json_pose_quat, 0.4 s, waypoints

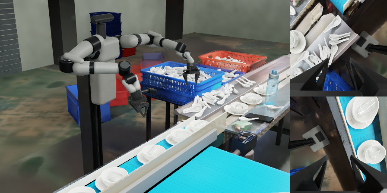R 466 -247 169, 13 23 -96, 87 -49 0, 63. L 487 355 168, 20 -27 -94, -81 -58 0, 59. Base. Camera 1297 -1589 835, -48 80 -34, 86 52 0
{"right": {"position": [0.466, -0.247, 0.169], "rotation": [0.069, -0.857, -0.498, -0.114], "gripper": 0.063}, "left": {"position": [0.487, 0.355, 0.168], "rotation": [0.075, 0.876, -0.451, 0.151], "gripper": 0.059}, "base": [0.000, 0.000, 0.000]}

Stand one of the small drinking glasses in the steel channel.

{"right": {"rotation": [0.072, -0.857, -0.498, -0.108], "gripper": 0.062}, "left": {"position": [0.487, 0.356, 0.169], "rotation": [0.070, 0.879, -0.448, 0.148]}, "base": [0.018, 0.008, -0.008]}
